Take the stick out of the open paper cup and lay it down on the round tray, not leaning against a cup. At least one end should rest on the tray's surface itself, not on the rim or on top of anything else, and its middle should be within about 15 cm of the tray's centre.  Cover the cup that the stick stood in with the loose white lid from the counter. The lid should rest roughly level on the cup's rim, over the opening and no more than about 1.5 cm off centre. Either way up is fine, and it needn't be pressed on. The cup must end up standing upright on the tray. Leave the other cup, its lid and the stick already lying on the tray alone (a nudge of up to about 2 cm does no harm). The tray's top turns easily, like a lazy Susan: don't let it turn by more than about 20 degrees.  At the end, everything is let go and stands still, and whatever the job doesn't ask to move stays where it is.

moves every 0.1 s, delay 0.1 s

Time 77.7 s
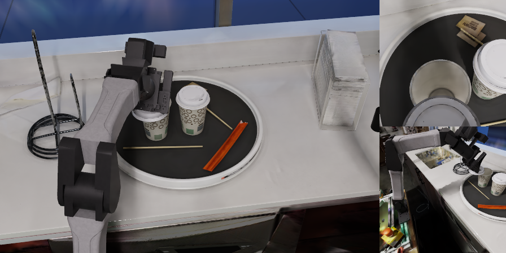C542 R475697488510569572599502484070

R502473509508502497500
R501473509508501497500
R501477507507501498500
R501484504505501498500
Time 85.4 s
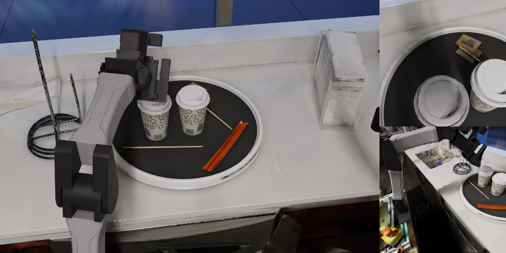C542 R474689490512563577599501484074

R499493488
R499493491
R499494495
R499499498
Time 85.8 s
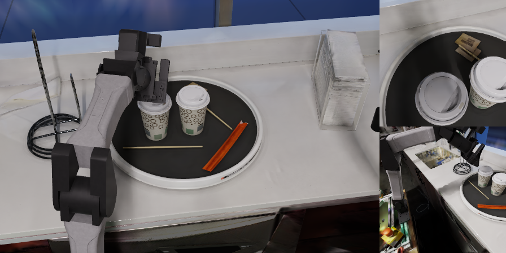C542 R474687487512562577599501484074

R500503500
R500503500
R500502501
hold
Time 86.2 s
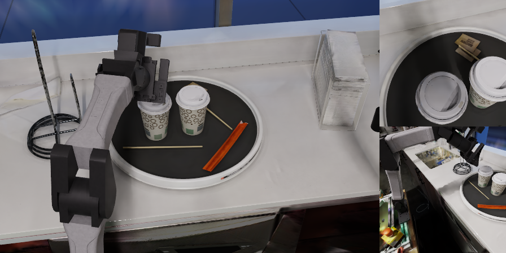C542 R474687487512562577599501484074

hold
hold
hold
hold
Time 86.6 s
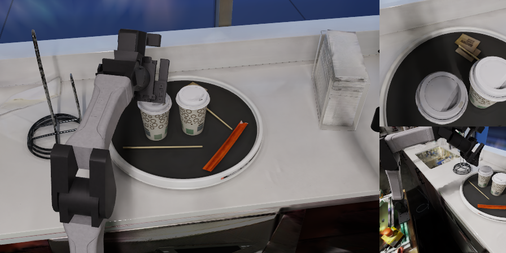C542 R474687487512562577599501484074

hold
hold
hold
hold
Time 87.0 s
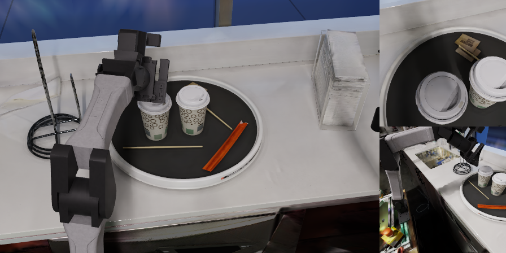C542 R474687487512562577599501484074

hold
hold
hold
hold
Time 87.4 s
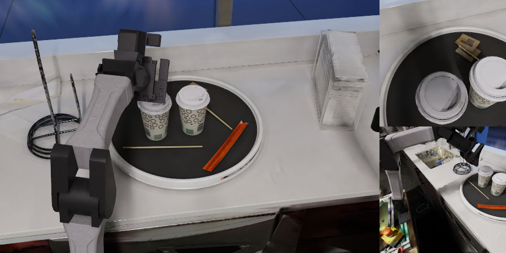C542 R474687487512562577599501484074

done
